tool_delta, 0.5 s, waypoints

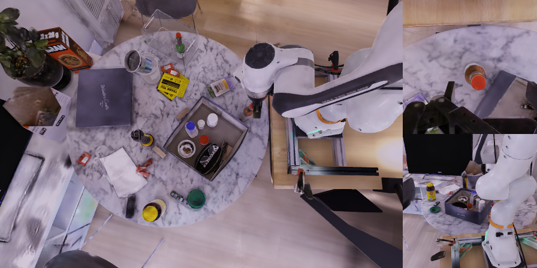R 229 763 263, 26 97 -2, -8 0 -100, 88. Camera 996, 0 98 18, 100 0 0

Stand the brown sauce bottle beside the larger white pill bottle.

R476492576500500500474
